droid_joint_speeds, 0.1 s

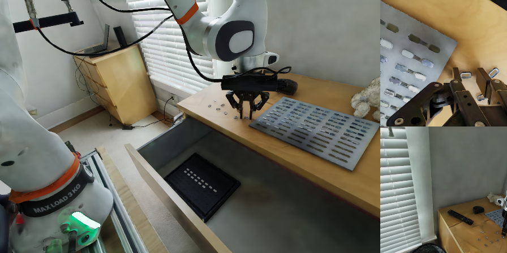R joints -6 24 0 -125 -1 150 -37, 552 -56 15, 0 0 -100, -52 85 0, 27. Camera 121 -403 407, 40 69 -60, 79 -60 -16

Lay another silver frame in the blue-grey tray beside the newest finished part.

[0.00, 0.00, 0.00, 0.00, 0.00, 0.00, 0.00, 0.69]
